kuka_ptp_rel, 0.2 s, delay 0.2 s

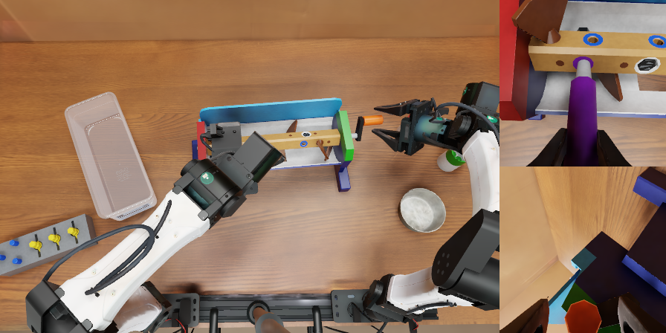R joints -22 96 72 -47 -54 57, 384 -257 204, 50 67 -55, -71 -5 -71, 50. L joints -44 81 74 -62 -22 -46, 269 73 220, 49 3 -87, 7 -100 1, 19. Camera 29 40 917, 33 -1 -94, -2 -100 1

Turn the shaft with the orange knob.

R: GRIP(46.1)
L: PTP_REL {A1 -0.59, A2 -0.35, A3 0.53, A4 -0.68, A5 -0.09, A6 -0.49}
L: GRIP(4.6)
